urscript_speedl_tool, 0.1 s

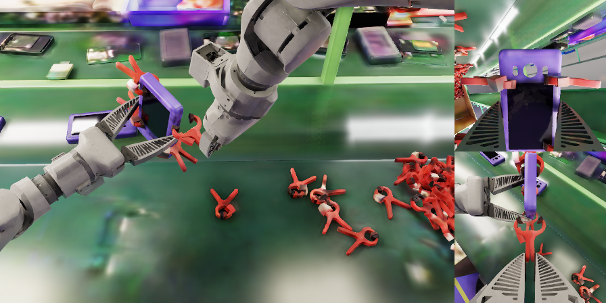R -29 533 486, -28 92 28, 70 -1 72, 17. L -152 564 596, 69 0 72, -69 -30 66, 109. Camera 813, 0 75 67, 100 0 0

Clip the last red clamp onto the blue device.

speedl(in_tool([0.017, 0.002, 0.005, 0.02, 0.05, 0.09]), a=5) # right
rq_move(255) # right
speedl(in_tool([0.000, 0.000, 0.000, 0.00, 0.00, 0.00]), a=5) # left
rq_move(107) # left
